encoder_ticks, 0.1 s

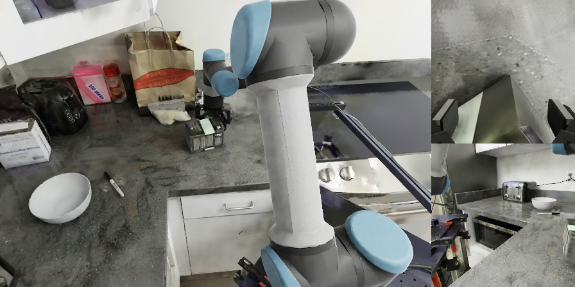R joints -216 -52 91 -124 -88 32, 609 -265 46, -4 7 -100, -92 -38 1, 75. Camera 77 386 723, 46 -58 -67, -78 -62 0
-409,1452,3079,637,1046,2407,75

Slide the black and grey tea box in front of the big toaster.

-390,1438,3097,627,1048,2420,75
